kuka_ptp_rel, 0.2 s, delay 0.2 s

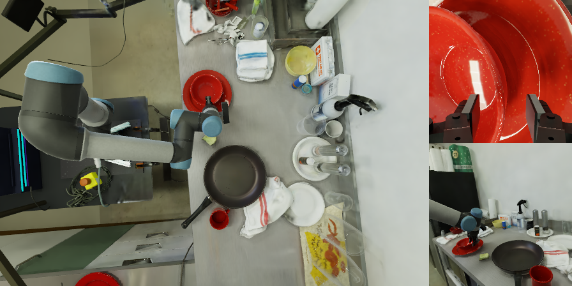R joints -190 -73 110 -118 -61 -16, 543 159 73, -4 50 -87, 6 -87 -50, 37. Camera 555 -81 1046, 0 6 -100, 100 -7 0

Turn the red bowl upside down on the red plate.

PTP_REL {A1 0.05, A2 0.26, A3 -0.35, A4 0.47, A5 -0.04, A6 0.06}
GRIP(0.0)
